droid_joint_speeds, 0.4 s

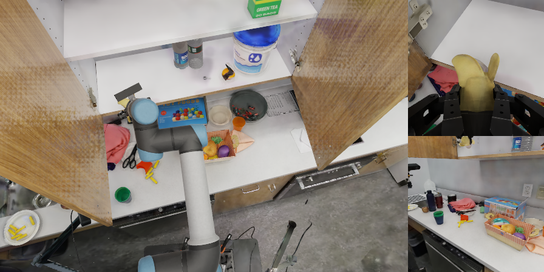R joints -186 -88 70 -111 -73 -20, 631 147 597, 63 24 -74, 36 -93 0, 37. Camera 6 17 1431, 46 -12 -88, -25 -97 0

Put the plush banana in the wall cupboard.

[0.17, 0.58, -0.59, -0.02, -0.20, 0.21, 0.99]
